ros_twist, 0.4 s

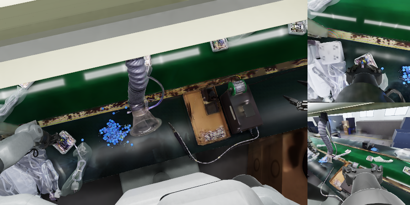R 292 -570 382, 70 41 -58, 48 -87 -4, 89. L 363 473 29, 0 -1 -100, 18 -98 1, 11. Camera 171 12 1235, 22 -5 -97, -24 -97 0

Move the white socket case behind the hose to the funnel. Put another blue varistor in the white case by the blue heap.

right_twist: {linear: {x: 0.000, y: 0.000, z: 0.000}, angular: {x: 0.00, y: 0.00, z: 0.00}}
right_gripper: {position: 0.089}
left_twist: {linear: {x: 0.000, y: 0.004, z: 0.001}, angular: {x: 0.00, y: 0.02, z: -0.02}}
left_gripper: {position: 0.025}
